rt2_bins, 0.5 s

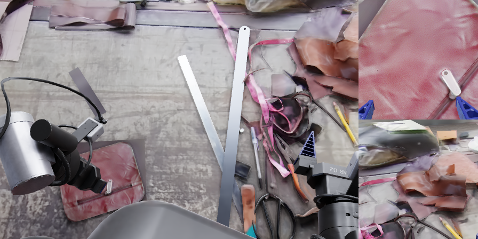R 434 -215 200, 95 15 -29, 16 -99 0, 103. L 206 254 46, 16 -13 -98, -18 -98 10, 74. Camera 129 1 861, 33 13 -94, 37 -93 0

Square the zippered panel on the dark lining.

0 128 128 128 128 128 128 0 107 117 127 135 146 199 70
